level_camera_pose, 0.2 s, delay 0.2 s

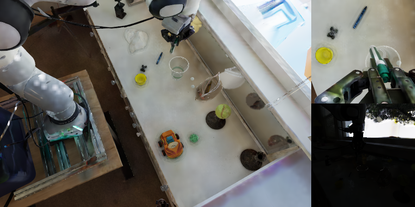R 82 646 570, -7 99 15, 98 4 19, 18. Camera 877, 0 91 40, 100 0 0
R520661392493599515598504519018

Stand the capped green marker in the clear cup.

R529667384490598519596504529000
